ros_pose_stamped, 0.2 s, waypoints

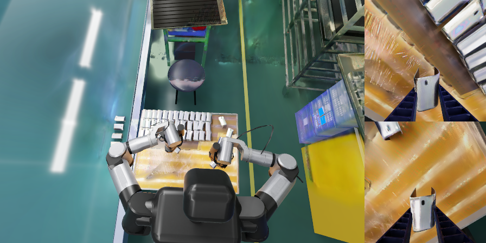R 257 -137 85, 0 0 -100, -66 -75 0, 35. L 340 112 85, -1 0 -100, 78 -62 -1, 35. Camera 68 48 1319, 34 2 -94, 4 -100 -1
right_pose: {position: {x: 0.2571, y: -0.1368, z: 0.0854}, orientation: {x: 0.935, y: -0.355, z: -0.002, w: 0.001}}
right_gripper: {position: 0.0354}
left_pose: {position: {x: 0.3397, y: 0.1116, z: 0.0846}, orientation: {x: -0.900, y: -0.435, z: 0.004, w: 0.002}}
left_gripper: {position: 0.0347}

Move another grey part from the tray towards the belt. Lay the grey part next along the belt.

right_pose: {position: {x: 0.2569, y: -0.1309, z: 0.0845}, orientation: {x: 0.929, y: -0.371, z: -0.002, w: 0.001}}
right_gripper: {position: 0.0246}
left_pose: {position: {x: 0.3394, y: 0.1240, z: 0.0846}, orientation: {x: -0.904, y: -0.428, z: 0.001, w: -0.001}}
left_gripper: {position: 0.0236}
